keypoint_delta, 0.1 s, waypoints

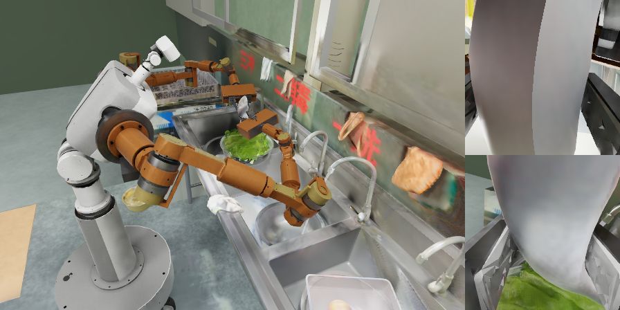R 53 571 1143, -50 11 86, 83 -25 51, 29. L 45 525 1138, 17 21 -96, 99 -1 17, 42. Camera 836, 0 56 83, 100 0 0

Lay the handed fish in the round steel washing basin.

R501500499504499503496502499 L499501501493499498510499500
